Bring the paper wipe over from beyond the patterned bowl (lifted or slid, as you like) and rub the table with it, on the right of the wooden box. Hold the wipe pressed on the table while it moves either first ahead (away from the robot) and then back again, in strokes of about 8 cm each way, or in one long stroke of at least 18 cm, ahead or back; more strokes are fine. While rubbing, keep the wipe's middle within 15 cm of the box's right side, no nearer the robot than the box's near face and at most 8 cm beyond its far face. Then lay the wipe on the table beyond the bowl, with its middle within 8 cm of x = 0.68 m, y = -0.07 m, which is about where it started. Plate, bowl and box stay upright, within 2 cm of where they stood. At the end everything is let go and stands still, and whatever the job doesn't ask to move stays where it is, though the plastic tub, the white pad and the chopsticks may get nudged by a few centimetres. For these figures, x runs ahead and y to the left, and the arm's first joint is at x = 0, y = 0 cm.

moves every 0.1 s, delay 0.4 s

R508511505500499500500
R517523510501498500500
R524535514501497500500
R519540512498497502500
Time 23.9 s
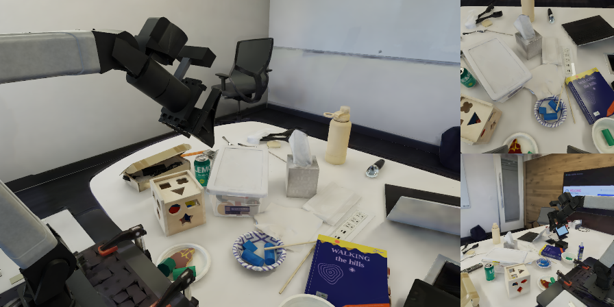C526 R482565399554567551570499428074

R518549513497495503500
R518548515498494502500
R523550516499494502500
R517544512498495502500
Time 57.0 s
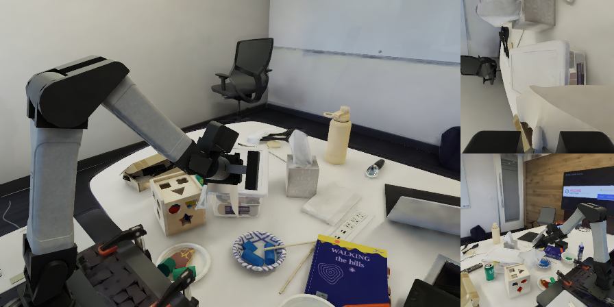C526 R486604437528556578494582443007

R495490505478499475494
R496488505479499475494
R496490503479499475494
R496495501477499476494
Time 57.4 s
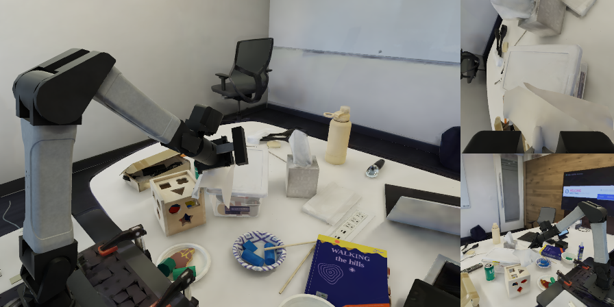C526 R482604443536562570513571431007

R498500500476499476494
R500506500475499477494
R508518497474500477494
R514527494474500478494
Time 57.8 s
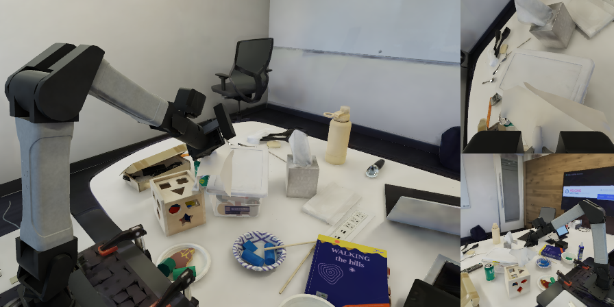C526 R480598450548561564531556423007

R523533488477500481494
R529533486481500485494
R532528488486500487494
R535522492490500487494
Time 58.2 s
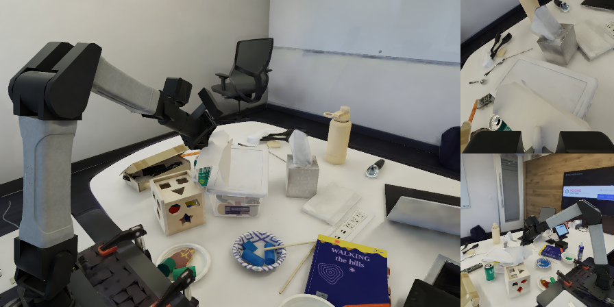C526 R480597455557559557542539418007

R538518494492500487494
R537517497493499488494
R535517498494498488494
R532516498494498489494
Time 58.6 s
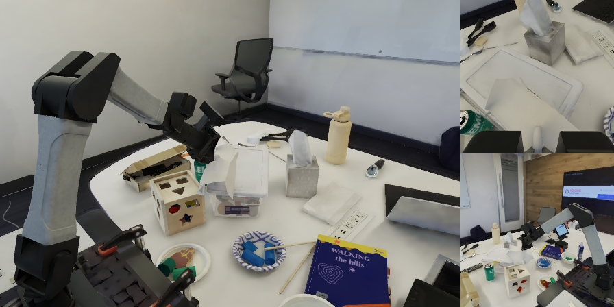C526 R485610452562562548547520414007

R523513498494499491494
R519511498495499492494
R517507499496499493494
R517507498496499494494
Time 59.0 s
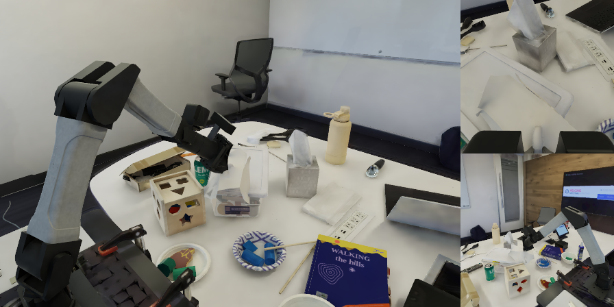C526 R496617451567559545548512413007

R517508495495500495494
R514510494495500496494
R509511493495500497494
R507513494495499498494
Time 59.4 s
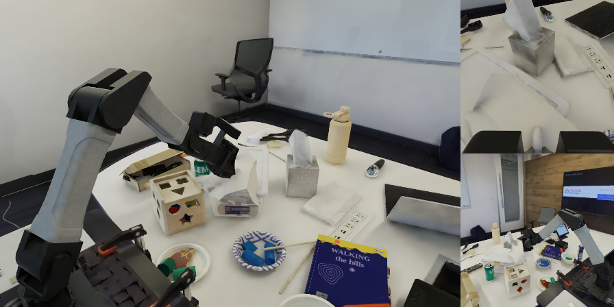C526 R502621452569556545550507414007

R506514493494499499494
R506515493494499500494
R504514493494499500494
R501512493495499500494
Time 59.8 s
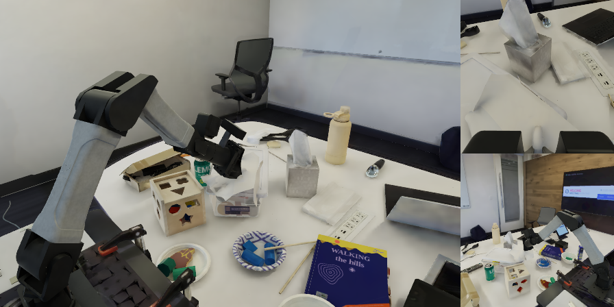C526 R506621452571553545550506414007

R499509495495499500494
R498506496496498500494
R498505496496498500494
R498505496496498500494
